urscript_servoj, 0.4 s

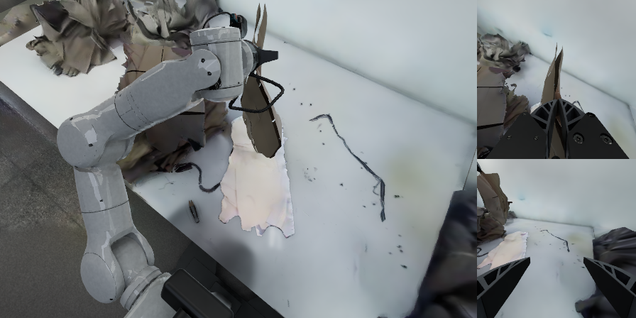R joints 23 60 4 -128 67 34 55, 255 -410 308, 89 36 -28, 38 -93 0, 89. L joints -47 -54 4 -77 -165 21 89, 561 236 550, 79 25 -56, 45 -86 23, 9. Camera 124 -44 963, 38 28 -88, 60 -80 0
servoj([0.4058, 1.0489, 0.0749, -2.2272, 1.1616, 0.6021, 0.9515]) # right
rq_move(2) # right
servoj([-0.8187, -0.9431, 0.0779, -1.3386, -2.8721, 0.3627, 1.5542]) # left
rq_move(228) # left

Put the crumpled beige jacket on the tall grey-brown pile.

servoj([-0.8862, -0.8042, 0.2241, -1.2190, -2.7894, 0.5463, 1.4458]) # left
rq_move(255) # left
